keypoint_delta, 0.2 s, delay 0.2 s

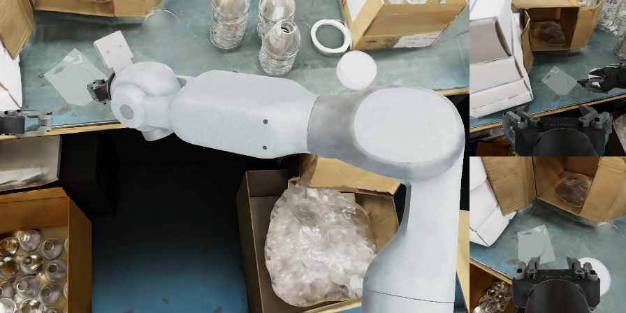R -164 803 464, -33 78 54, 85 0 53, 57. L -286 712 343, 3 81 59, 100 0 -7, 100. Camera 866, 10 93 36, 99 -10 0

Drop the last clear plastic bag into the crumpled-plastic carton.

R489502509493498496499499503 L500500500504500500495500500
